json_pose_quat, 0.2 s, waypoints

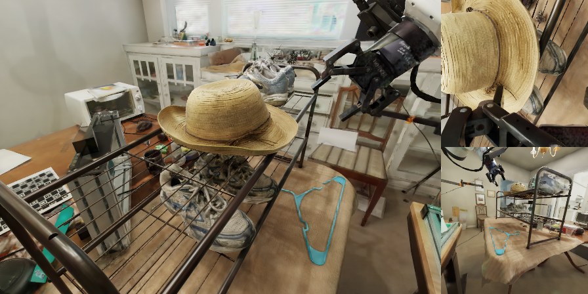R 423 42 391, 64 23 -73, -69 -25 -68, 85. Camera 390 515 550, 45 -73 -52, -86 -51 -2
{"arm": {"position": [0.423, 0.042, 0.391], "rotation": [0.296, -0.762, 0.535, -0.212], "gripper": 0.085}}

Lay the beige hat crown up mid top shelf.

{"done": true}
